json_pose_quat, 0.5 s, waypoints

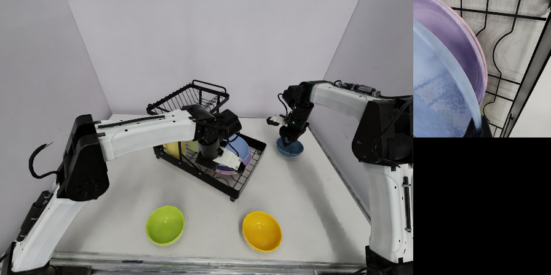R 464 -330 99, 12 -7 -99, -68 72 -13, 38. L 330 -18 113, 36 -11 -93, -83 41 -37, 5. Camera -90 4 591, 76 0 -66, 2 -100 1
{"right": {"position": [0.464, -0.330, 0.099], "rotation": [0.044, -0.368, 0.927, -0.053], "gripper": 0.038}, "left": {"position": [0.330, -0.018, 0.113], "rotation": [0.123, -0.522, 0.832, -0.145], "gripper": 0.005}}

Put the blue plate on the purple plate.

{"right": {"position": [0.457, -0.329, 0.089], "rotation": [0.027, -0.373, 0.925, -0.060], "gripper": 0.037}, "left": {"position": [0.335, -0.032, 0.121], "rotation": [0.112, -0.520, 0.827, -0.182], "gripper": 0.000}}
